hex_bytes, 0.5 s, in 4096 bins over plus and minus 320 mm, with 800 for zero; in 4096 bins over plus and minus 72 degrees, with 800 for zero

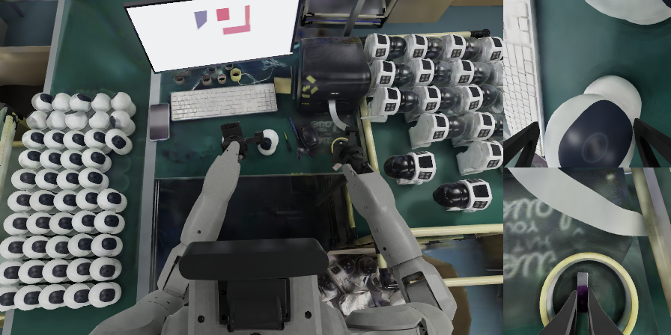R 360 1175 436, 4 79 61, 100 1 -8, 10. L -52 1121 445, -5 88 47, 20 47 -86, 89. Camera 1165, 1 96 29, 100 -1 0

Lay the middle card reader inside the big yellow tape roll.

7D77E380E8157F47FCB7E8057F674F7FE801801001
